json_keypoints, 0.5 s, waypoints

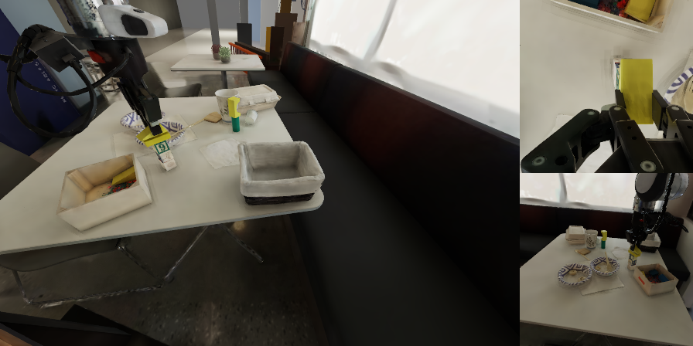R 470 -148 126, 1 2 -100, 42 91 2, 29. Camera 191 -487 329, 70 18 -69, 27 -96 3
{"arm": {"points": [469.4, -149.6, 245.9, 459.7, -170.0, 125.5, 480.6, -125.4, 126.3]}}

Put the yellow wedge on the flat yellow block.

{"arm": {"points": [472.0, -147.4, 244.4, 467.0, -155.9, 124.4, 476.0, -137.8, 124.4]}}
